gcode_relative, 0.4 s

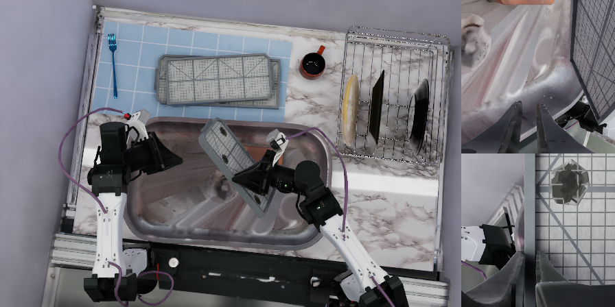R 263 54 278, 19 97 -15, 62 -24 -74, 7. L 290 220 255, 45 -62 -64, 16 -65 74, 11. Camera 148 55 1505, 14 2 -99, 13 -99 0

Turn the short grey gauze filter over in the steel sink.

T1 G91 G1 X-33.8 Y15.5 Z-23.4 A-14.5 B-13.1 C16.4 S0.3
T2 G91 G1 X-22.8 Y45.0 Z-19.1 A19.7 B9.9 C-6.2 S8.2
